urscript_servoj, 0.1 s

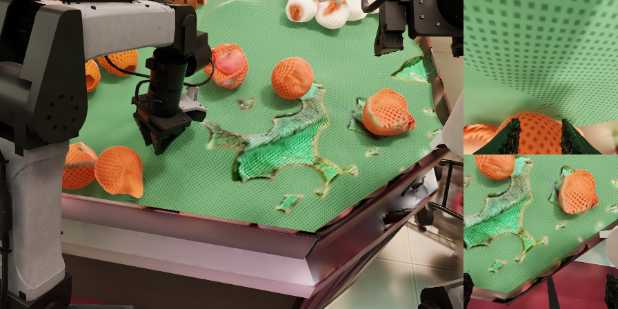R joints 15 77 100 -84 7 14, 277 -221 311, 49 1 -87, -2 -100 -2, 94. L joints -23 124 99 -83 -12 18, 326 173 58, -20 31 -93, -70 -71 -9, 32. Camera -84 -8 559, 61 4 -79, 3 -100 -3
servoj([0.2560, 1.3439, 1.7371, -1.4588, 0.1173, 0.2421]) # right
rq_move(0) # right
servoj([-0.4095, 2.1650, 1.7219, -1.4417, -0.2016, 0.3121]) # left
rq_move(167) # left

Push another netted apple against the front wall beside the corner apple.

servoj([-0.3788, 2.1629, 1.6218, -1.4165, -0.2260, 0.2170]) # left
rq_move(169) # left
